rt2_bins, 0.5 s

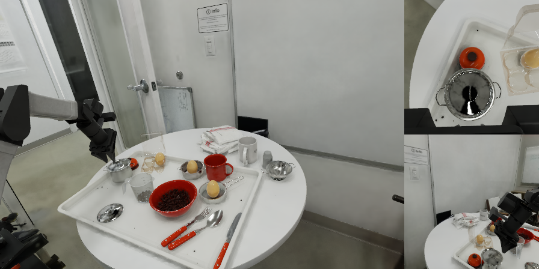R 473 241 129, 44 21 -87, 46 -89 2, 29. Camera 46 -511 560, 74 51 -43, 52 -85 -12

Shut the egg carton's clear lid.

0 128 128 128 129 127 129 155
